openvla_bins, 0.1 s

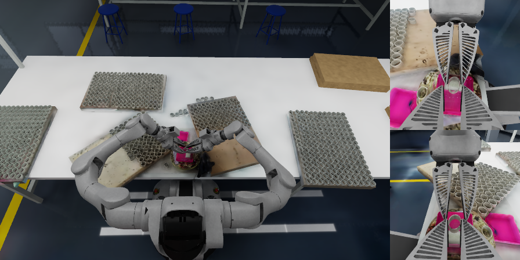R -40 115 1278, -80 36 49, -2 -82 57, 25. L -73 115 1281, 57 46 68, 3 82 -57, 36. Camera 1261, 2 -57 -82

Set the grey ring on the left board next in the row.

128 129 129 128 128 128 44 127 128 128 128 127 127 81
